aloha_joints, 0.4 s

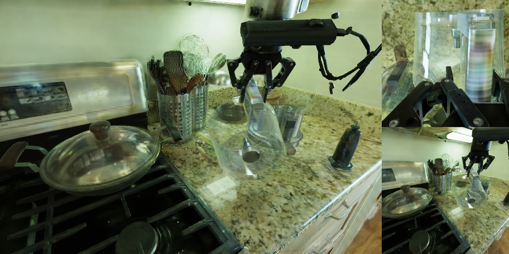R joints -10 -4 32 -131 -11 133 61, 508 171 223, 16 -12 -98, 54 84 -1, 46. Camera 199 506 366, 78 -42 -45, -48 -88 -1
[-0.179, -0.065, 0.558, -2.279, -0.192, 2.327, 1.068, 0.52]

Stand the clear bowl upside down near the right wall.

[-0.121, -0.236, 0.623, -2.478, -0.217, 2.435, 1.194, 0.52]
